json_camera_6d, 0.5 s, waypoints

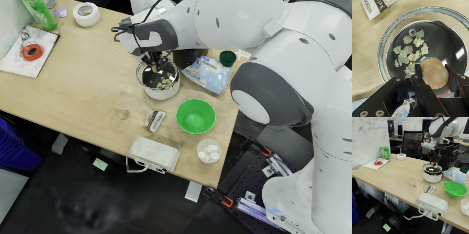R -79 -203 891, 1 45 89, -65 -68 35, 37. Camera 865, -1 -44 -90
{"arm": {"position": [-0.079, -0.203, 0.891], "rotation": [-0.761, 0.584, -0.282, -0.648, -0.677, 0.349], "gripper": 0.037}}

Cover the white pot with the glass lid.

{"arm": {"position": [-0.066, -0.205, 0.916], "rotation": [-0.758, 0.586, -0.286, -0.652, -0.677, 0.341], "gripper": 0.000}}
